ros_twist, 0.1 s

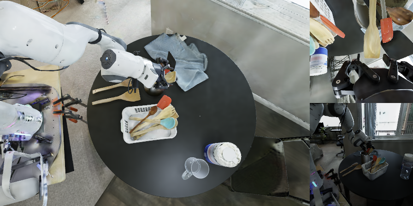R 751 34 246, 71 -1 -70, 26 93 25, 74. Camera 593 -284 938, 7 28 -96, 97 -23 0

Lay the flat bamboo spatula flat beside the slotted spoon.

twist: {linear: {x: -0.007, y: -0.001, z: 0.005}, angular: {x: 0.00, y: 0.00, z: 0.00}}
gripper: {position: 0.073}
